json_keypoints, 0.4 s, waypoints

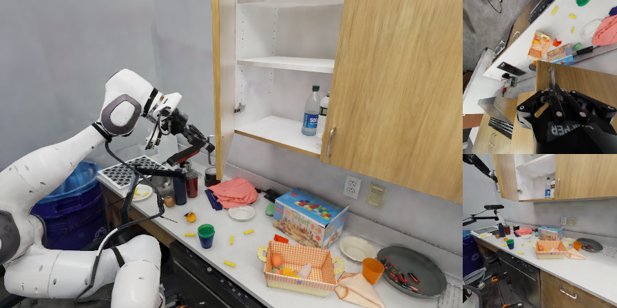R 299 148 598, 69 -28 -67, 37 93 -2, 10. Camera -51 -567 938, 47 78 -42, 86 -52 0
{"arm": {"points": [216.3, 181.5, 678.8, 293.2, 133.8, 598.7, 304.0, 161.3, 598.2]}}

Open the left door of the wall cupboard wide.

{"arm": {"points": [165.1, 249.8, 678.6, 239.4, 199.3, 598.4, 248.7, 217.0, 598.4]}}
